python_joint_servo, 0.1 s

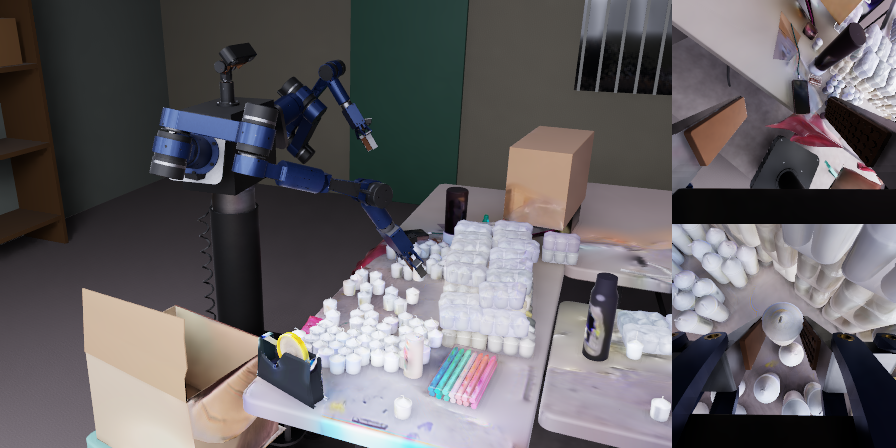R joints -7 56 -74 91 35 9, 583 -85 96, 39 43 -81, 72 -69 -2, 35. L joints -53 -77 -153 88 -107 136, 273 485 298, 55 0 -83, 47 -83 31, 75. Camera 932 -1742 847, -32 88 -34, 94 34 0
right.servo_j([-0.120, 0.982, -1.288, 1.591, 0.614, 0.165])
right.gripper.move(0.035)
left.servo_j([-0.922, -1.336, -2.665, 1.532, -1.865, 2.381])
left.gripper.move(0.075)

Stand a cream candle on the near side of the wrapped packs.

right.servo_j([-0.075, 1.178, -1.137, 1.549, 0.648, 0.251])
right.gripper.move(0.025)
